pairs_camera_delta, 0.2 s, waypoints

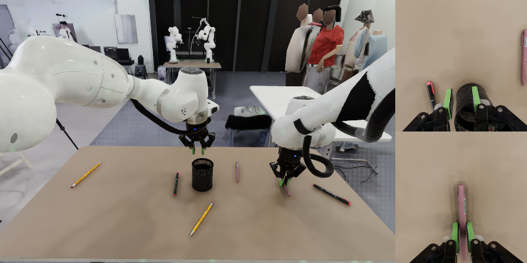R 339 198 854, -1 90 44, 100 2 0, 10. L 2 76 864, 5 75 66, 100 1 -9, 27. Camera 577, 1 -89 -45

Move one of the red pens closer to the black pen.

R: position x=+1 y=+4 z=+3 rotation rx=+0.1 ry=+0.1 rz=-0.2 grip=-10 | L: position x=+54 y=+15 z=+16 rotation rx=-0.2 ry=+0.3 rz=+1.8 grip=+1
